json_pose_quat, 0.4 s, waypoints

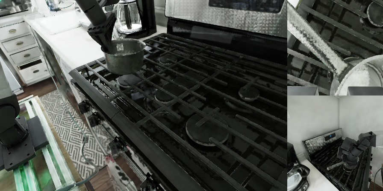R 377 83 116, 36 2 -93, 42 -90 14, 6. Camera 134 -509 364, 41 67 -61, 79 -60 -13
{"arm": {"position": [0.377, 0.083, 0.116], "rotation": [0.032, 0.957, 0.225, 0.181], "gripper": 0.006}}

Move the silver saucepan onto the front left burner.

{"arm": {"position": [0.388, 0.082, 0.131], "rotation": [0.060, 0.951, 0.214, 0.217], "gripper": 0.000}}
